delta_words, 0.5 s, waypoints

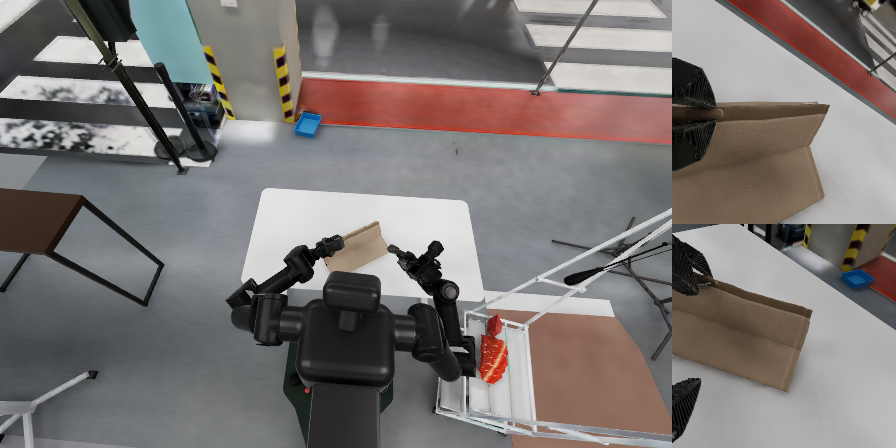R 261 1195 544, -33 74 59, 60 64 -48, 75. L 41 1304 672, 52 60 60, 38 46 -80, 9. Camera 1422, 1 86 51, 100 -1 0

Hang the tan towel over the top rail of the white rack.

R left 37 down 36 away 31 tipnear 10 cw 2 tipleft 10 close 1 L right 24 near 48 tipaway 19 tipleft 9 close 9
